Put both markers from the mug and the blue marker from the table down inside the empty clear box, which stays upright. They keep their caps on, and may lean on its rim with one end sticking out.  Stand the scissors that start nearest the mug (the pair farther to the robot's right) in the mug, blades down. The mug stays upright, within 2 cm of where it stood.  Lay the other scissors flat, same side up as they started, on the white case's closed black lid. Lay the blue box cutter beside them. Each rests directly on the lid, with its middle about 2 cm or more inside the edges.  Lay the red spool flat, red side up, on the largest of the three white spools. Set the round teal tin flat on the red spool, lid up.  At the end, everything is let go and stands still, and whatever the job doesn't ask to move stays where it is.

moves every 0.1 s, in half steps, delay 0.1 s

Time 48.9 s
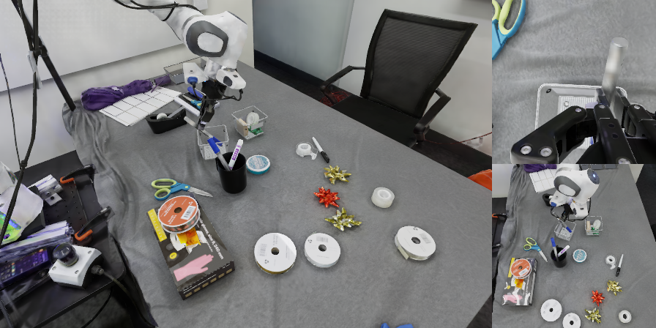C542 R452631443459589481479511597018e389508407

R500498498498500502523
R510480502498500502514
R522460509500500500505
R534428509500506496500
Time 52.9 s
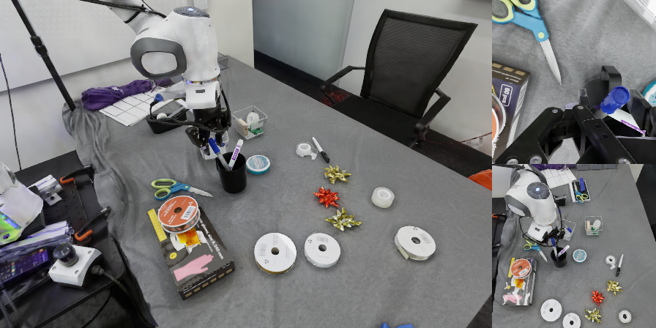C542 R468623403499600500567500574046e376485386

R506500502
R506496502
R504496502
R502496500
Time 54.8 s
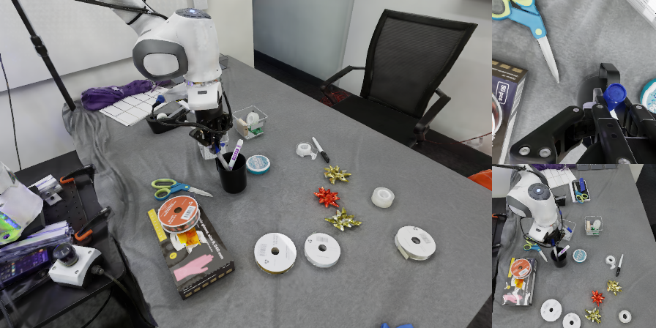C542 R469623403500600500567500575017e377486386

R496476502500500500484
R494452504500500500484
R490410508
R488374510500498500490
R479360519500482500490
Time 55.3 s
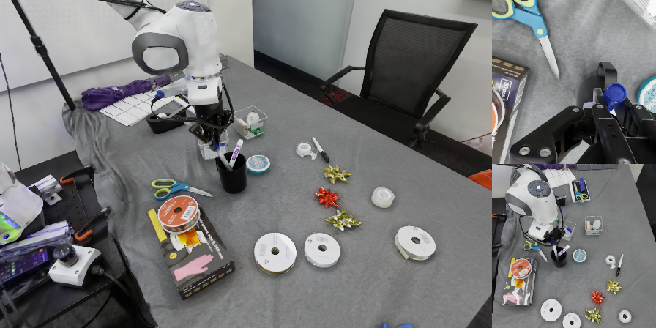C542 R470618403499600500566501575017e375484384

R473362525500468500490
R461384537500458500490
R453408547500452500490
R444436561500448500490
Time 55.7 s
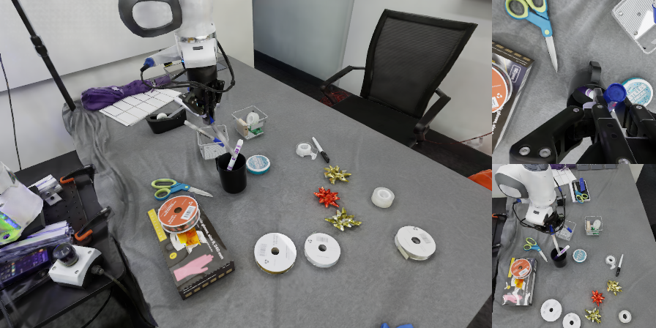C542 R467600408499600500554500584017e367478376

R440458570500444498490
R453478551498460498490
R451496551498460498490
R447508551498456500490
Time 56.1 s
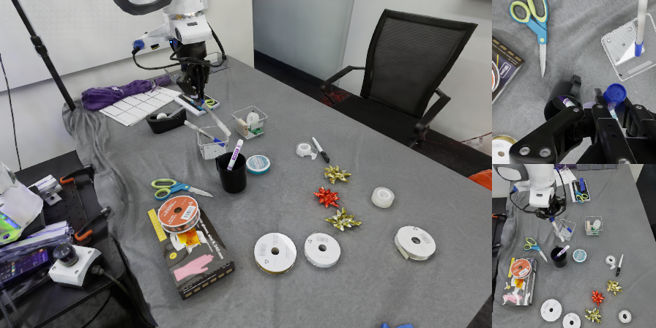C542 R461593418498600501533500594017e362476373

R455508537498464500490
R455522543498460498490
R455536545500456498490
R467532533500464496490
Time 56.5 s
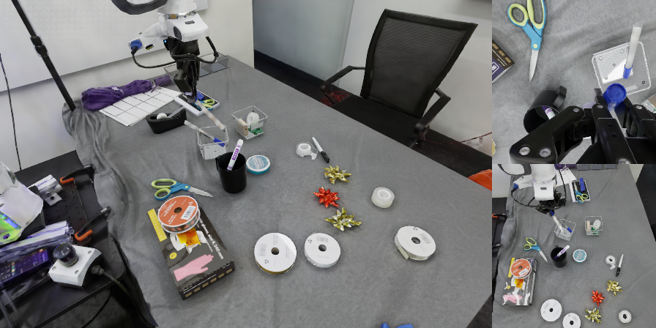C542 R454595425497600500515501599017e361476374

R475552531500462496490
R483572528502460496490
R491564522502468496490
R496578516502478496490
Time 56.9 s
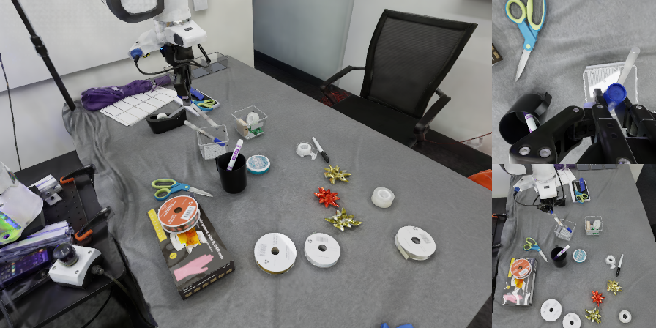C542 R449601429496600499496501600017e362477376

R502588512502486496490
R504574510502492494490
R506576506502494494490
R506572506502496494490
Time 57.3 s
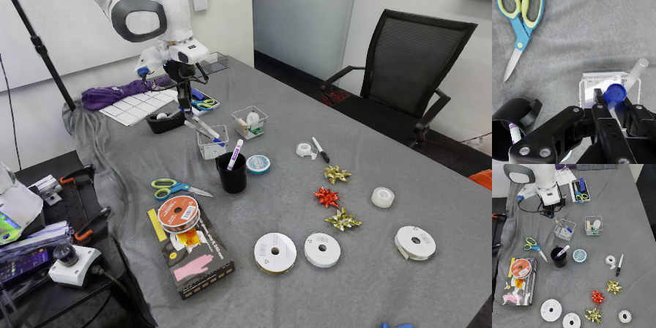C542 R448611430496600499489501599017e365479382

R506558506
R506552504
R508546504
R508542504
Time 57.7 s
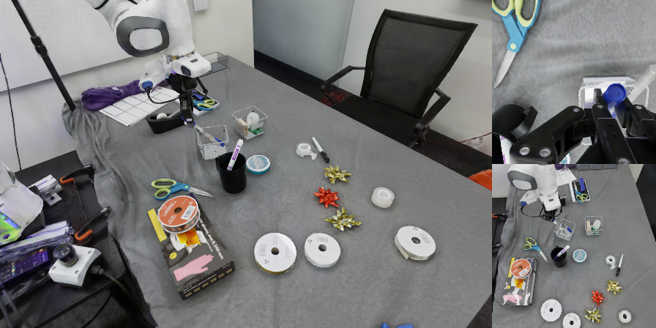C542 R448619430496600499488501599017e368482387

R508532502
R506530502
R506526502
R506526504
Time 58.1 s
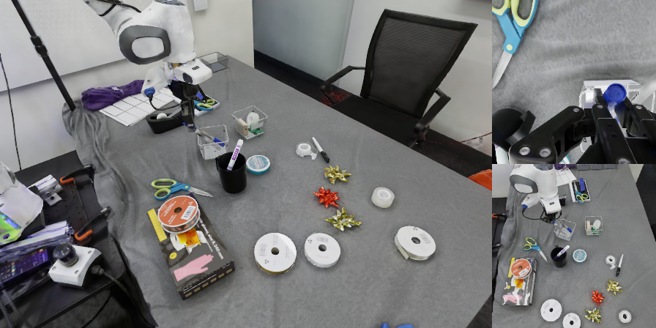C542 R448624430496600499488501599017e369483389

R506526504
R506528504
R506524502
R508518502
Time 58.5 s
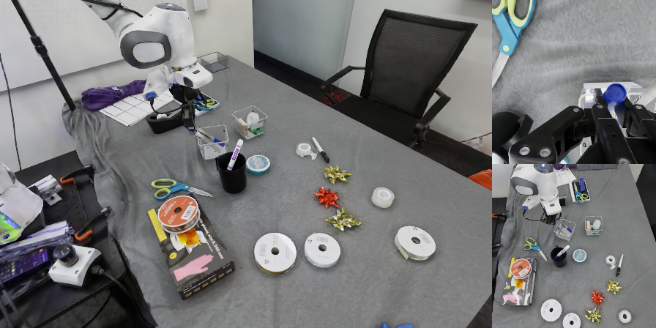C542 R448626430496600499488501599017e370484390

R508512502
R508508504
R508506504
R508506504
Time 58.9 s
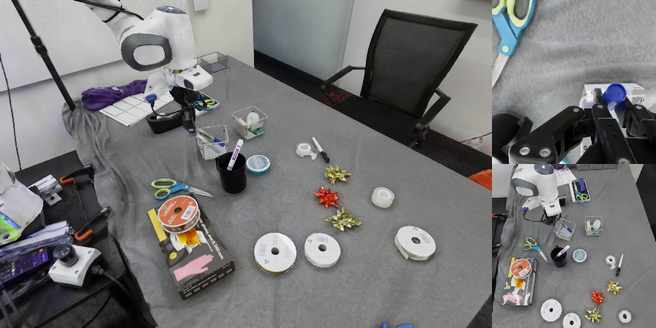C542 R448628430496600499488501599017e371485391

R504506502
R502506500
R498504498
hold
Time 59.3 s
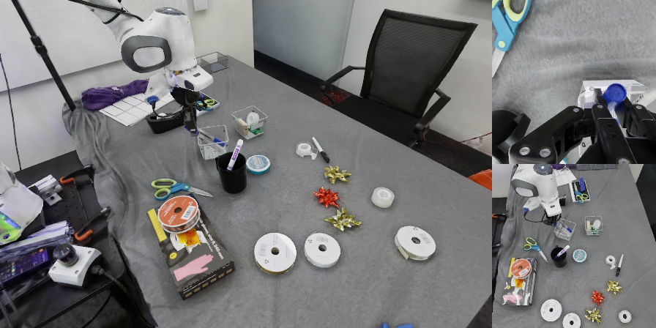C542 R449628431498600500487500599017e371485391

hold
hold
hold
hold
R500498500500500502522
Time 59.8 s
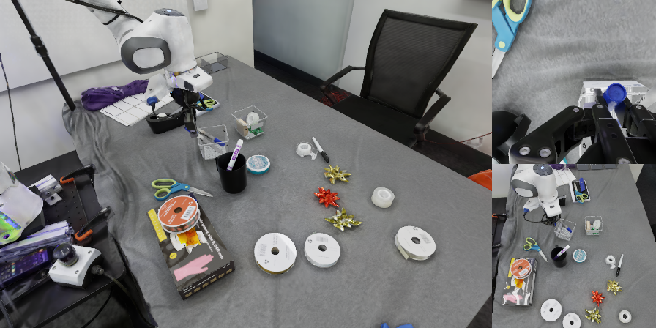C542 R449629430499600500487500599017e372485392

R500498500500500502522
R500496500500500502521
R500496502500500500512
R500474502
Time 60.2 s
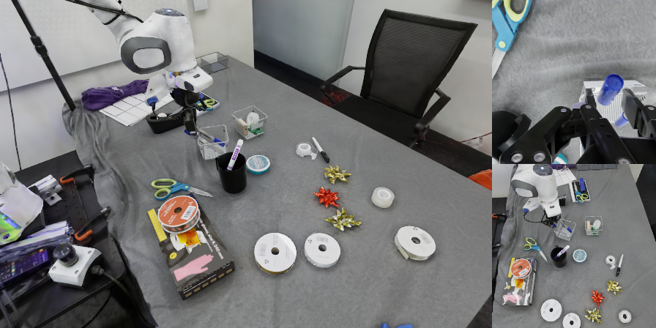C542 R449629430499600500487500599036e371485391

R500450502
R508414496500492500500
R514384488498484502500
R537382469498470502500
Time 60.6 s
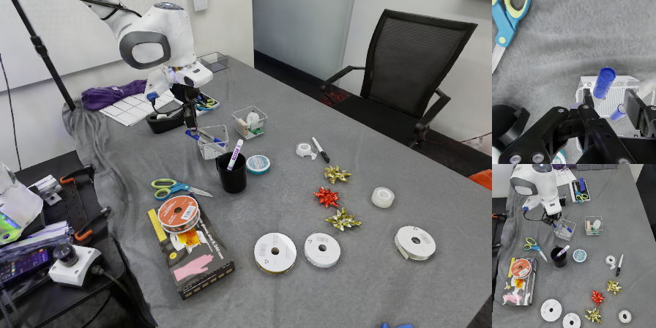C542 R450624431499600501485499599038e370484389

R555394453498458500500
R570422440496454500500
R576448432494452500500
R563470446492462502500
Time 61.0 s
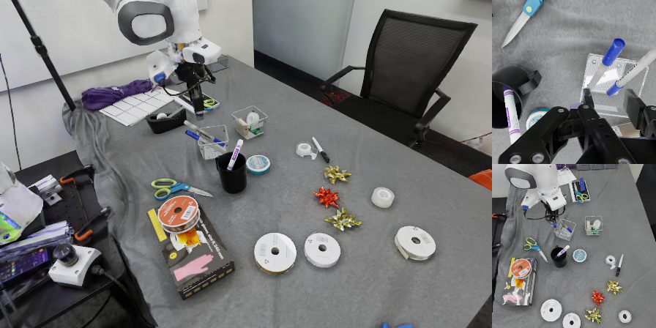C542 R458609426500600503467497594038e367480381

R565482448492460502500
R571490450492458500500
R567496458492464500500
R575506454492464502500
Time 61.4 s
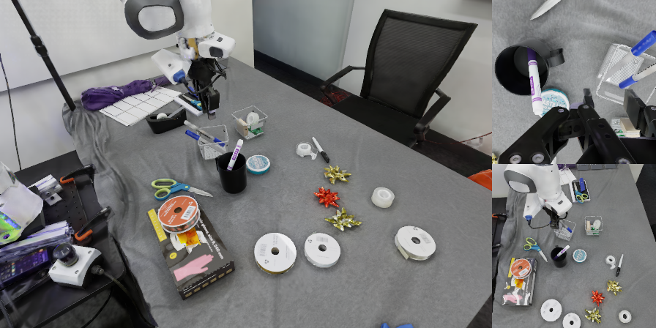C542 R467604419500600503448498586038e370480380

R579512454494460502500
R571514462494466502500
R573528464496464502500
R573540466496460502500
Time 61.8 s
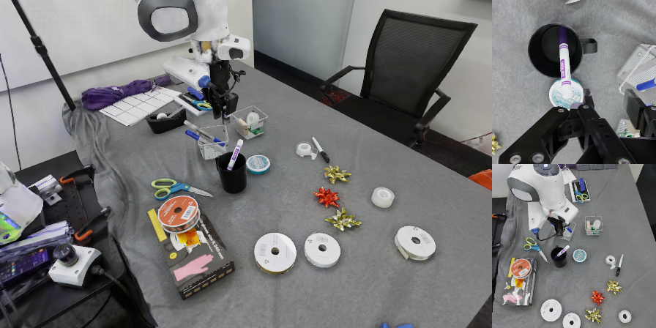C542 R477605411501600501433500575038e375483381

R561538476496468504500
R546554485496476504500
R534562495496484502500
R524556503496488502500
